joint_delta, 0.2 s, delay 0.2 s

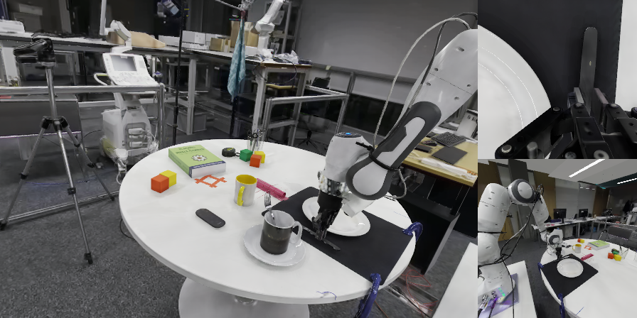R joints 10 28 3 -133 -2 160 15, 495 120 24, -1 0 -100, 0 100 0, 14. Camera 172 851 560, 66 -65 -38, -66 -74 11

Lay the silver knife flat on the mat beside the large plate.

R510517490515489505513486
